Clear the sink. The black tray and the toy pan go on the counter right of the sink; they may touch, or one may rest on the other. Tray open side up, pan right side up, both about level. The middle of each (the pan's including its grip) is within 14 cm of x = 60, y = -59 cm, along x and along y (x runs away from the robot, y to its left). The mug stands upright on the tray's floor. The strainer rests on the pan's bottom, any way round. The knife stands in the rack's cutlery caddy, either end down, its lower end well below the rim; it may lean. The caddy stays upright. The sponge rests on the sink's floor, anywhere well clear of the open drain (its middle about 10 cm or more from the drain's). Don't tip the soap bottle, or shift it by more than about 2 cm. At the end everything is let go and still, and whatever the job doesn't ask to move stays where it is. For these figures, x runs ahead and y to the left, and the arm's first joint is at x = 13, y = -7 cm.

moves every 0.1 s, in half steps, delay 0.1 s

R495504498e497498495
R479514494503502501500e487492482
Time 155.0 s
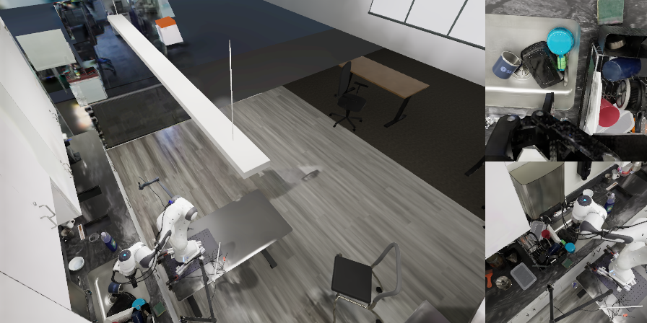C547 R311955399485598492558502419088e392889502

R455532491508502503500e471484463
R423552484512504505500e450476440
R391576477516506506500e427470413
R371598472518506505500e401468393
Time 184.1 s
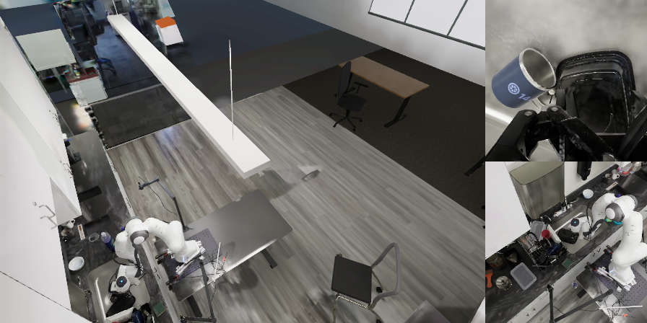C547 R261999415475596509574525437068e311906468

R513532422480446481500
R510532420478446482500
R508532425480452481500
R501526439482462486500
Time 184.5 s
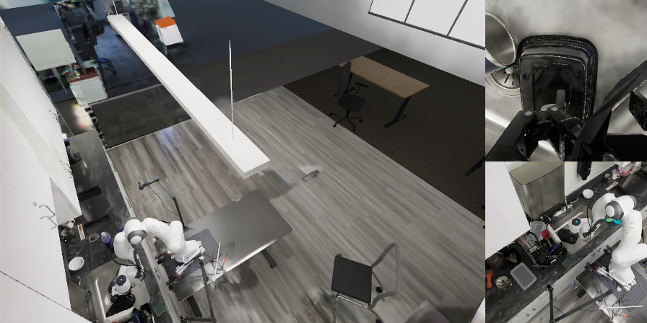C547 R267999405485599495590512457068e306911471

R498522445485468487500
R496516451487472491500
R495512453487476491500
R493510459488478493500
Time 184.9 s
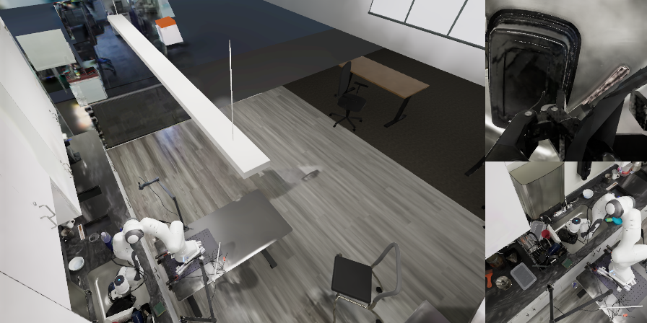C547 R269999399493599487596503471068e300918475

R491508464490482494500
R490506467491484495500
R490504469491486495500
R490504471494486496500
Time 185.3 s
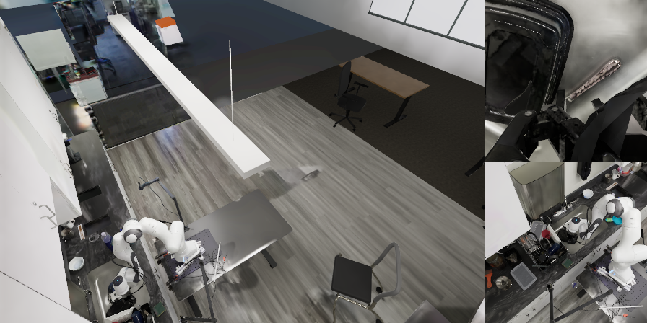C547 R271999395498598482598498479068e297922477

R490502474494486496500
R487502482496490497500
R483500488497494499500
R481498494
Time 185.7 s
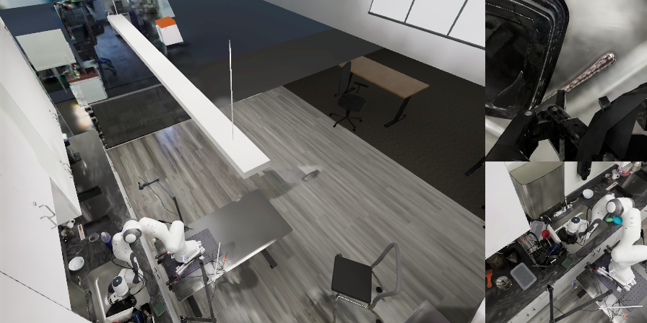C547 R272999392501598479599496485068e295925478

R482496495
R482494495
R482494495
R483496497
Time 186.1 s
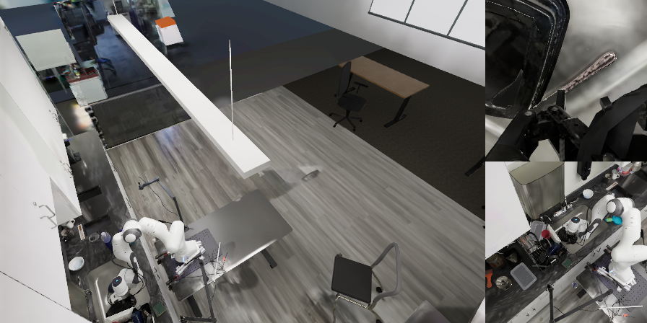C547 R271999391501598479599496485068e294926479

R488498499
R496500500
hold
hold
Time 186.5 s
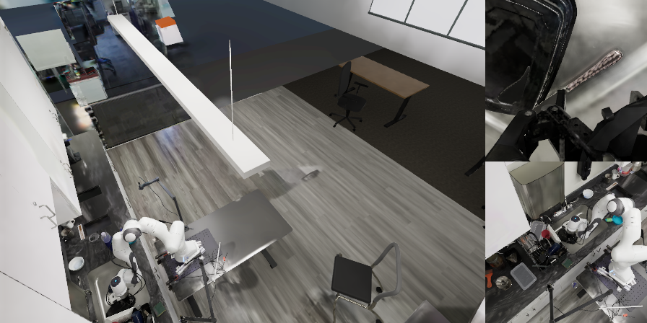C547 R269999391501598479599496486068e294926480

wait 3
R502518495
R501538488
R501564479
R499584471
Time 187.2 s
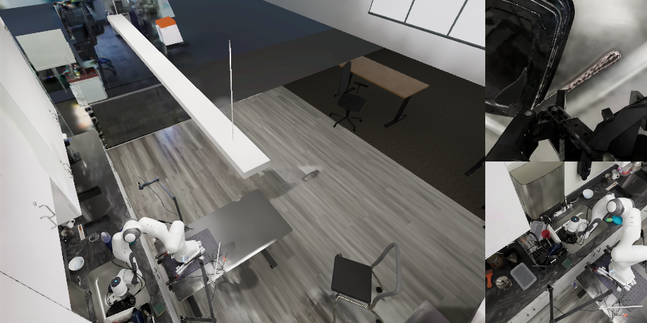C547 R270999391502598479599495486068e293928479

R499594465
R499598461
R497588457
R495576458495502504500
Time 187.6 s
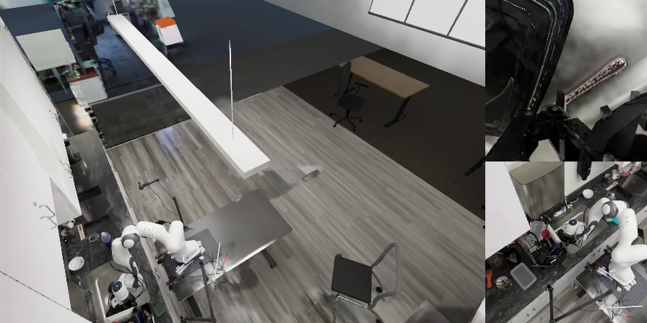C547 R271999388503598481599494487068e290937473

R492552466495502504500
R491542469495502504500
R491536473495504504500
R491534478495504504500
